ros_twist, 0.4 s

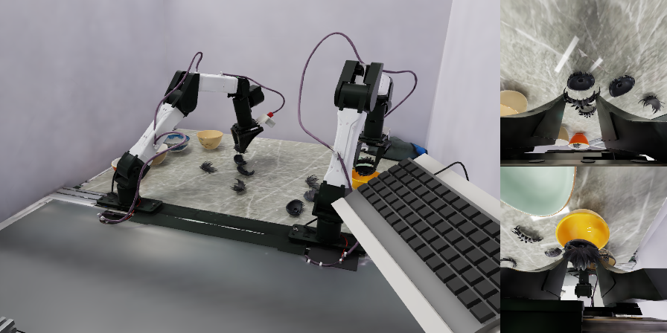R 323 -372 110, -3 0 -100, -21 -98 0, 60. L 436 94 70, 13 -16 -98, -79 -62 -1, 61. Camera -875 -388 592, 87 30 -40, 32 -95 0

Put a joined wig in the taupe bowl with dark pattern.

right_twist: {linear: {x: 0.001, y: 0.000, z: -0.061}, angular: {x: -0.01, y: -0.01, z: 0.00}}
right_gripper: {position: 0.054}
left_twist: {linear: {x: -0.001, y: 0.000, z: -0.052}, angular: {x: 0.00, y: 0.00, z: 0.00}}
left_gripper: {position: 0.054}
